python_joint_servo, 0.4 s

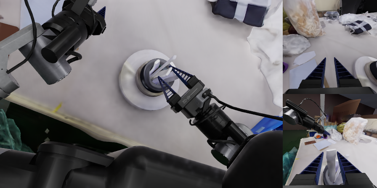R joints -10 -52 41 -134 -36 11 -96, 320 28 249, 50 86 -9, 87 -49 10, 48. L joints 4 62 -3 -128 29 36 58, 458 278 221, 87 -24 -44, -27 -96 0, 30. Camera 93 230 849, 22 -23 -95, 27 -92 29
right.servo_j([-0.177, -0.904, 0.715, -2.333, -0.631, 0.198, -1.681])
right.gripper.move(0.048)
left.servo_j([0.076, 1.085, -0.054, -2.241, 0.507, 0.626, 1.004])
left.gripper.move(0.030)

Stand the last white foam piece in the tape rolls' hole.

right.servo_j([-0.147, -0.946, 0.674, -2.380, -0.644, 0.208, -1.664])
right.gripper.move(0.049)
